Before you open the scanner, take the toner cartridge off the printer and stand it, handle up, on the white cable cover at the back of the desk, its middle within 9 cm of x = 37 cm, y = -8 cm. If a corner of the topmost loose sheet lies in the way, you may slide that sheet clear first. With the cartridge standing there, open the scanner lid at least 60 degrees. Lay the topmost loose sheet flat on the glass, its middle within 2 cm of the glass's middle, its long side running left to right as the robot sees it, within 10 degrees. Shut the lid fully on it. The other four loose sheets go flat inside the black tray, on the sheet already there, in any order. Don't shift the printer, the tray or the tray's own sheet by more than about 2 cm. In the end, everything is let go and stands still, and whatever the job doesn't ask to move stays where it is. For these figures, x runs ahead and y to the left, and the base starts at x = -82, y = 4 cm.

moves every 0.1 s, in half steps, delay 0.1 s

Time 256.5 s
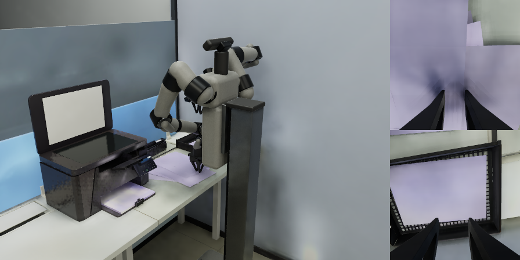C520 R506653737493600494432499574031e576560696 L505711659500600501573501432019e462618610

L504500495
L498500494
L498500494
L498500494498500501492
L498500494498500501492
L499500496500500500495
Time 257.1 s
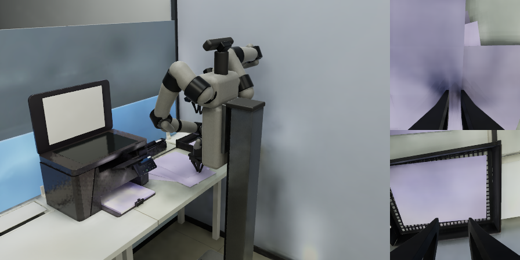C520 R506653737493600494432499574031e576560696 L506711659501600501573500432010e462618610

hold
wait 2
L496500498498500501493
L496500498498500501493
L497500500500500500493
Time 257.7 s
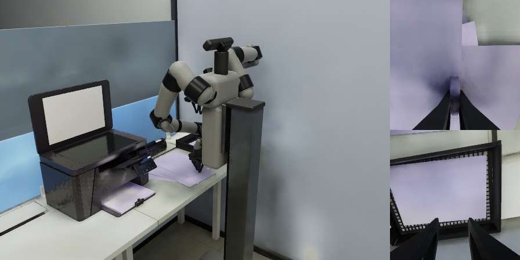C520 R506653737493600494432499574031e576560696 L506711658501600500573499432008e462618610

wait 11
L497494500
L496488498
L493472500
L489456506503500498493
L477430525511502494493
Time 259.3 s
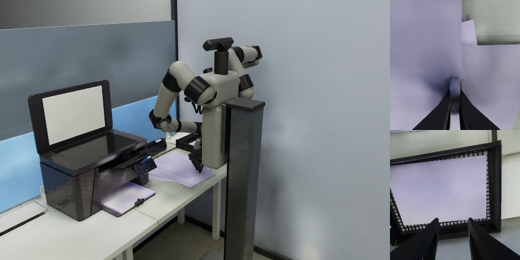C520 R506653737493600494432499574031e576560696 L506709656503600499573497432008e460617609

L467410543517502492493e451444482
L457396553519504485493e442424477
L454390555524506482493
L445384557522508486493
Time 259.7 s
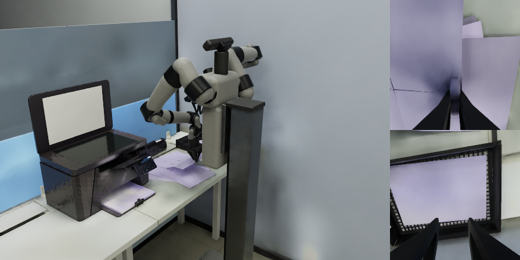C520 R506653737493600494432499574031e576560696 L501694662512599507571497430008e452607605

L443382557518508491493
L449378554512514496493
L453376554509518498493
L452374552504520505493
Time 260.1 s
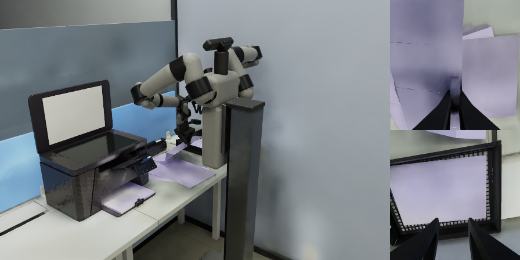C520 R506653737493600494432499574031e576560696 L490674670520597514566497425008e444587601

L453372551502520509493
L456372548502522509493
L456374548502522509493
L449378542500524510493
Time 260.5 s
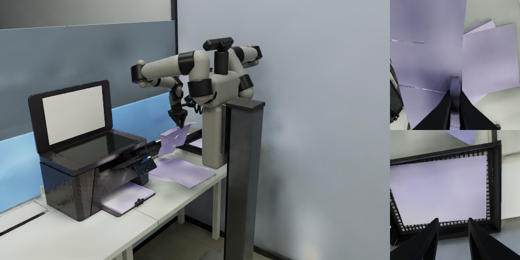C520 R506653737493600494432499574031e576560696 L481651678519598509556497417008e445565602

L446380539500526510493
L439388519501534512493
L432394504503540513493
L421404482501546514493
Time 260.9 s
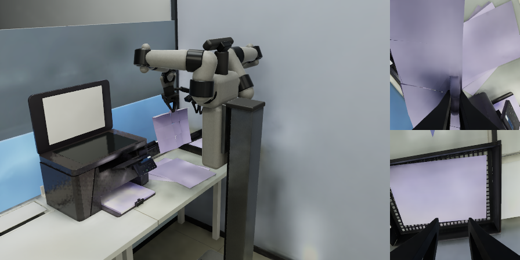C520 R506653737493600494432499574031e576560696 L469631682515599504537499407008e449550598

L412408474503552513493
L412410467503554513493
L410412465503552513493
L423420471503548513493
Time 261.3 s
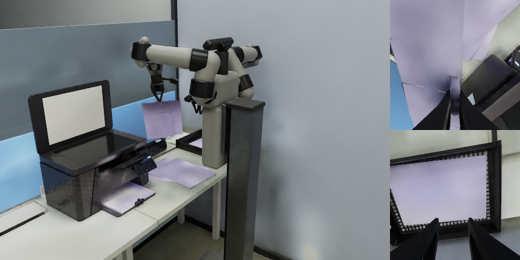C520 R506653737493600494432499574031e576560696 L452615675508600500501500400008e450543587

L432428474501544512493
L457450483500532507493
L474466492501520504493e508486501
L494484499501510502493e509486506
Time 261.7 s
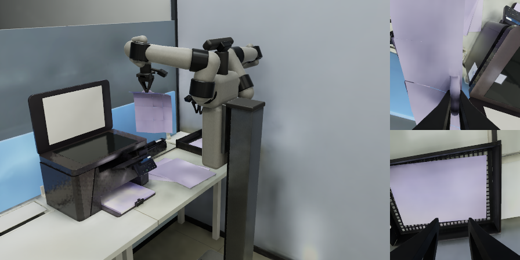C520 R506653737493600494432499574031e576560696 L439604670501600500476500403008e449542581

L506488505
L517484515504506502493
L515486513503506500493
L515486513503506500493
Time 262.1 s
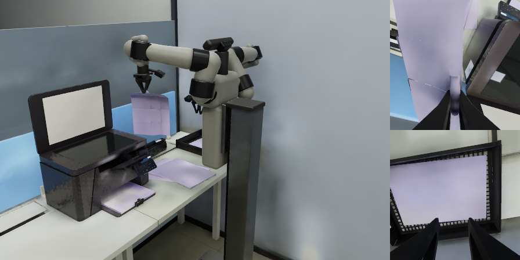C520 R506653737493600494432499574031e576560696 L436604668501600498475499403008e450541581

L515486513
L510490510
L508494507
L505496504
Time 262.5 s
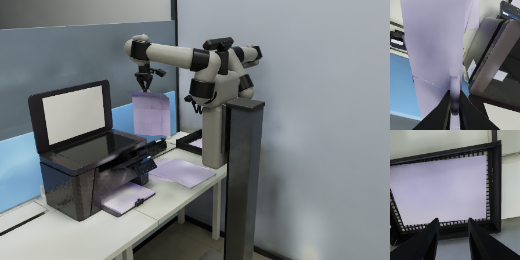C520 R506653737493600494432499574031e576560696 L438603670500600499473499404008e450541582

L502496503
L501496502
L501496502
hold
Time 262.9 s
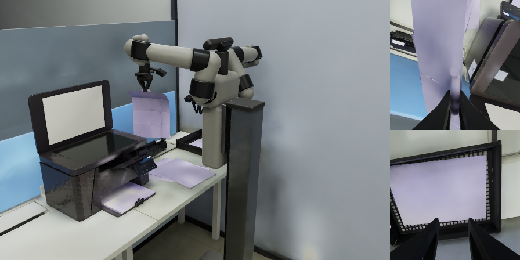C520 R506653737493600494432499574031e576560696 L438603670500600499473500404008e450541582

hold
hold
hold
hold
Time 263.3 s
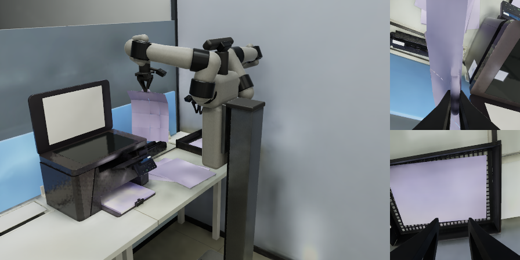C520 R506653737493600494432499574031e576560696 L438603670500600499473500404008e450541582

hold
hold
hold
hold
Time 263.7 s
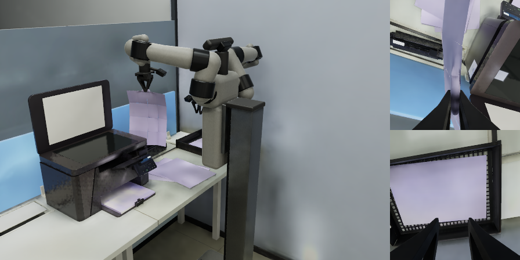C520 R506653737493600494432499574031e576560696 L438603670501600499473500404008e450541582

hold
hold
hold
hold
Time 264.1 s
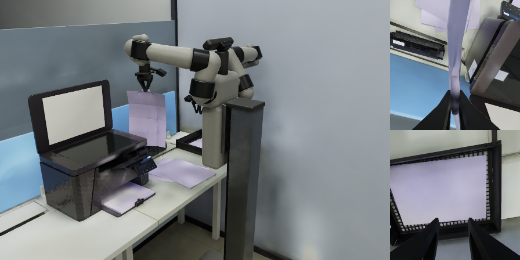C520 R506653737493600494432499574031e576560696 L438603670501600499473500404008e450541582

hold
hold
hold
hold
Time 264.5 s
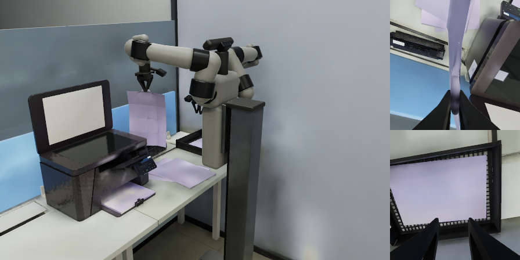C520 R506653737493600494432499574031e576560696 L438603670500600499473500404008e450541582

hold
hold
hold
hold
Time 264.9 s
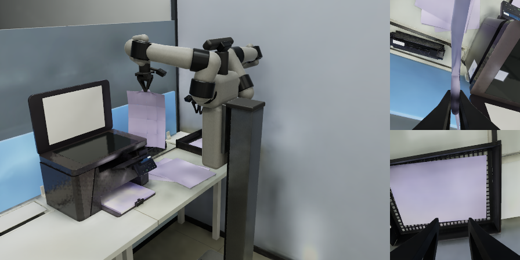C520 R506653737493600494432499574031e576560696 L438603670501600499473500404008e450541582

hold
hold
hold
hold
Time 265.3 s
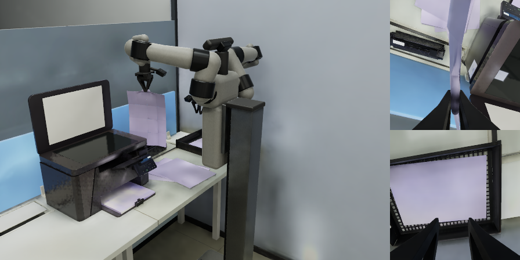C520 R506653737493600494432499574031e576560696 L438603670501600499473500404008e450541582

hold
hold
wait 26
L494494492500504500493
L487490483501508502493
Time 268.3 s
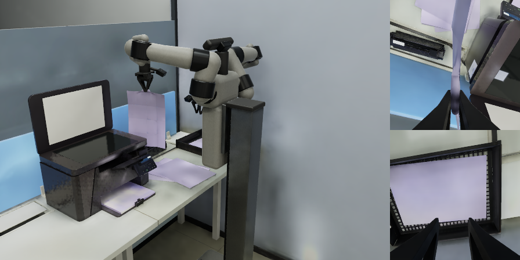C520 R506653737493600494432499574031e576559696 L438603670501600500472500404008e450541581

L465482461502516503493
L445476444501524504493
L431476427501526504493e505490464
L420486412499522506493e506492462
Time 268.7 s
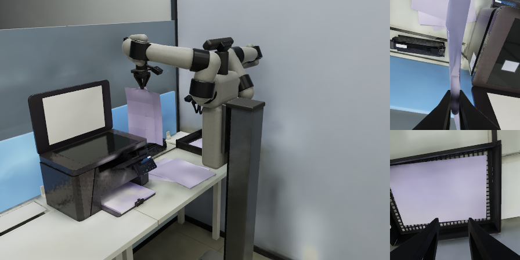C520 R506653738493600494432499574031e576559696 L433598664499600503456502410008e450540577

L417498402499516506493
L419496408502512506493
L420514405501508502493
L421528400500506500493
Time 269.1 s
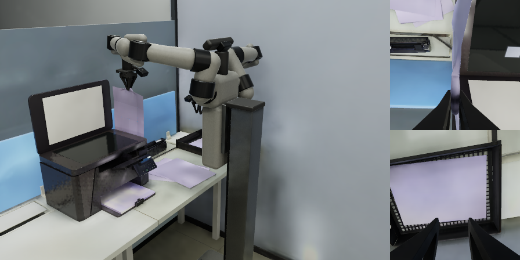C520 R506653738493600494432499574031e576559696 L419596647495600504444500417008e450540569

L422540401501504502493
L425546406
L428562406501498502493
L431574407
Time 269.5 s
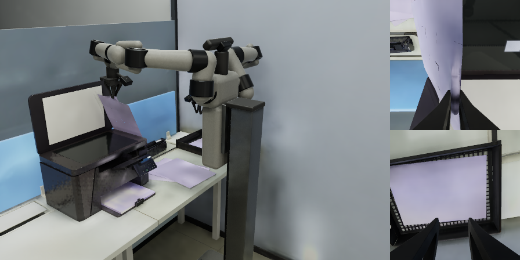C520 R506653738493600494432499574031e576559696 L404602629492600506440500420008e447546560

L438580406500498500493
L442582411500498500493
L447584415500498500493
L450588415498498501493
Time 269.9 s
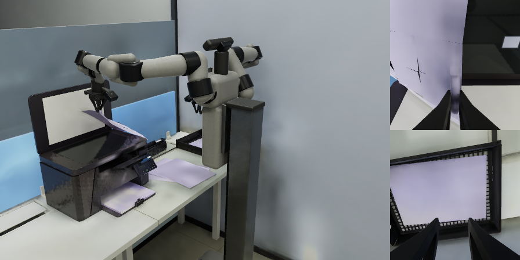C520 R506653737493600494432499574031e576559696 L390614614489599509441501420008e443557552

L458594422
L463596425499498498493e494560469
L467594430499498498493e498556474
L465584434501498502493
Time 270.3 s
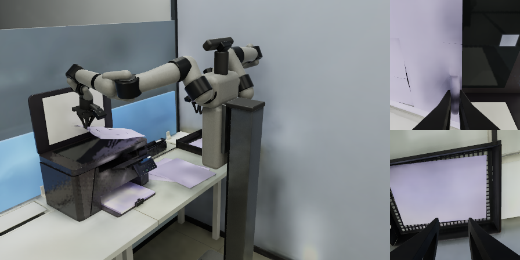C520 R506653737493600494432499574031e576559696 L380630600487599510440501420008e441570545

L462568441
L471568442500498500493
L475560448e502520493
L477548457500502500493e502502499
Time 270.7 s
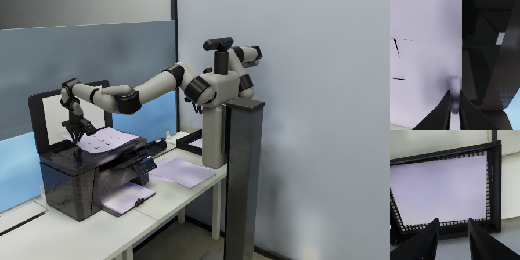C520 R506653737493600494432499574031e576559696 L372642588485598512442501419008e441580542

L470530460
L464514462503498508493
L477518470
L488518481
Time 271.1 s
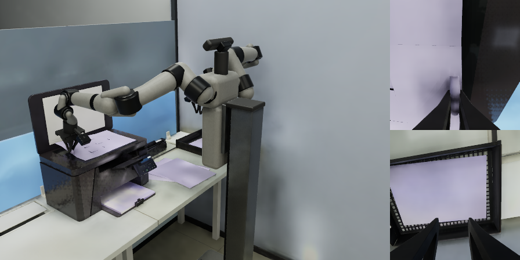C520 R506653737493600494432499574031e576559696 L367647582484598513441501419008e441581542

L495512486e501488504
L499508496e500486503
hold
L496498495
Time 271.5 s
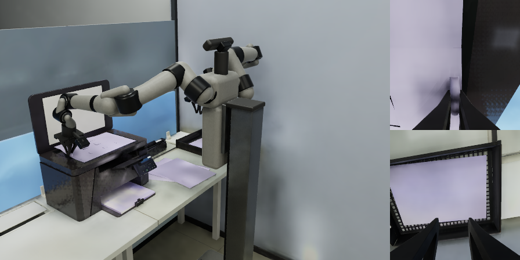C520 R506653737493600494432499574031e576559696 L367650580484598513441501419008e441581543

L496500495
L498500497
L498500497
hold
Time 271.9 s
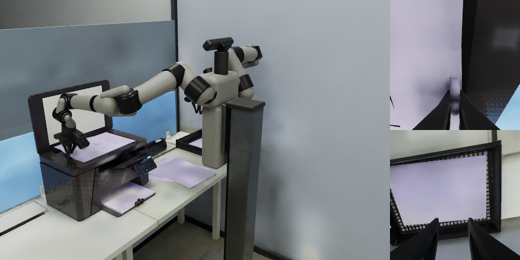C520 R506653737493600494432499574031e576559696 L366650580484598513441501419008e441581543

hold
L499500496
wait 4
L500498500500500500507
hold
hold
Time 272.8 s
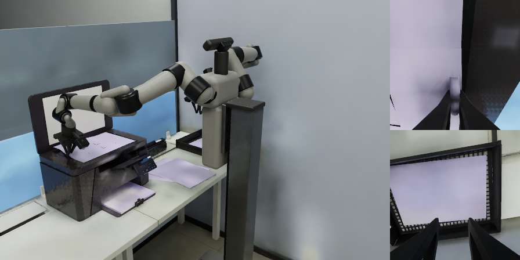C520 R506653737493600494432499574031e576559696 L366650580484598513441501419008e441580543

hold
hold
L500498500500500500514
L500498500500500500506
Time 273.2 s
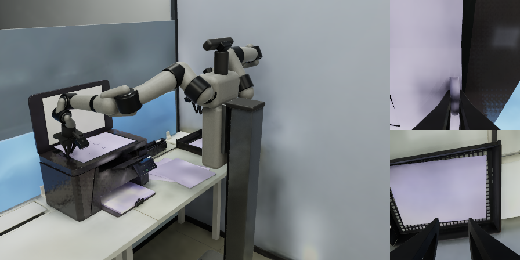C520 R506653737493600494432499574031e576559696 L366650580484598513441501419010e441580543

hold
hold
hold
hold
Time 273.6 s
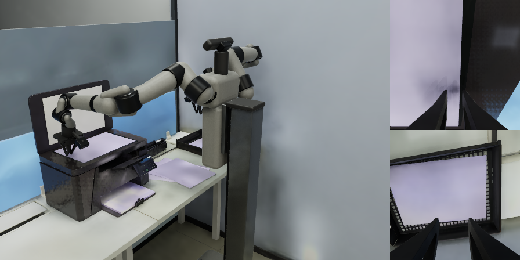C520 R506653737493600494432499574031e576559696 L366650580483598513441501419016e441580543

L500498500500500500506
L500498500500500500506
L500498500500500500506
hold
hold
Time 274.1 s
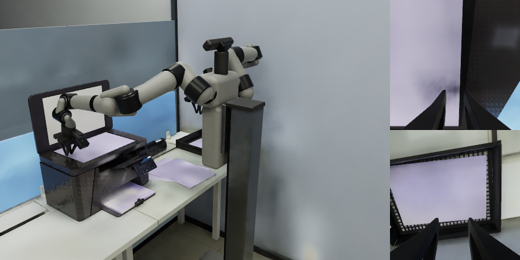C520 R506653737493600494432499574031e576559696 L366650580483598513441501419019e441580543

hold
L500496500
L500494500
L500478500
L500462500
L501432502e504454502
L502414503e505442504
L496396505507492502506
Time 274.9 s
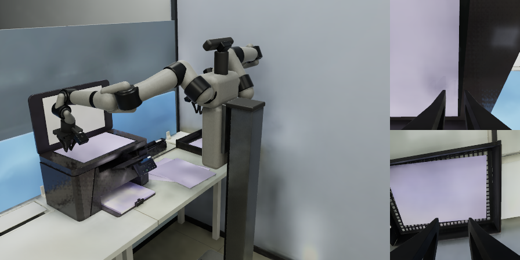C520 R506653737493600494432499574031e576559696 L366643580484598512441500419019e441576543

L492392506512484506506
L494392505520470510510
L495392506527462509509
L488386501530458513512
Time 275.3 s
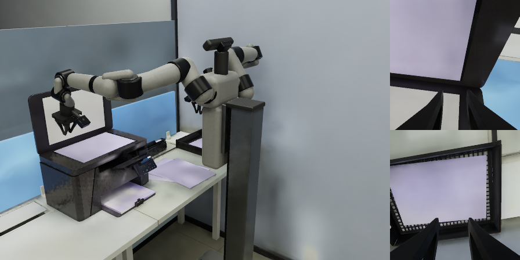C520 R506653737493600494432499574031e576559696 L366624583479595522453510412027e445565540

L488384501531456514509
L492384506531456514512
L494382509530458513509
L494386515531460511511
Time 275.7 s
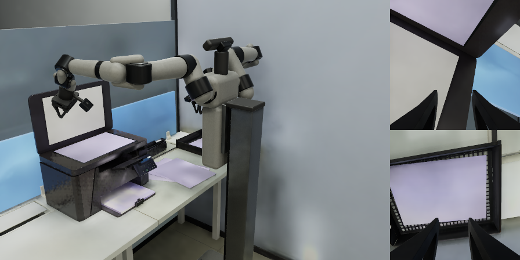C520 R506653737493600494432499574031e576559696 L364604584463587533482528406039e454553534

L494394515531460511508
L489424516530458503507
L486446521529460495505
L477474525530462487500
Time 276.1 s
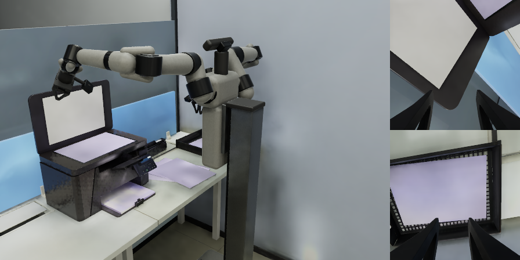C520 R506653737493600494432499574031e576559696 L361586586448577538509549413047e462546530

L476492534531464484500
L470498536531462481500
L471498535531462481500
L472494536529466483500
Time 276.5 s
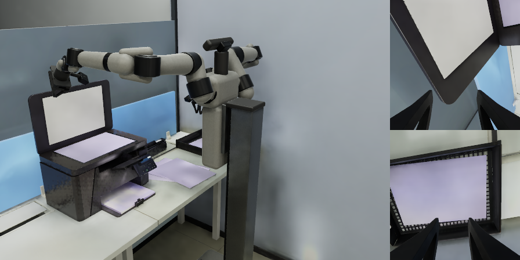C520 R506653737493600494432499574031e576559696 L355584591446574540538564433048e461547531

L473496531528466484500
L479496526520476487500
L489494521514484492500
L495494514508492497500
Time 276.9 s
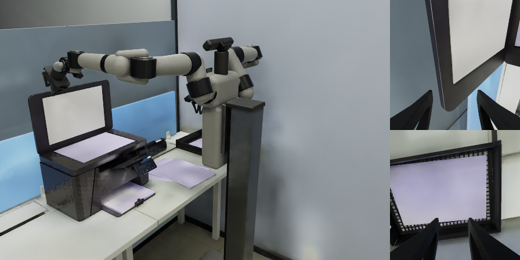C520 R506653737493600494432499574031e576559696 L349584595445573540557568455048e457549534

L500492510
L503492510
L504492509
L504492509
L503492508
L502494506
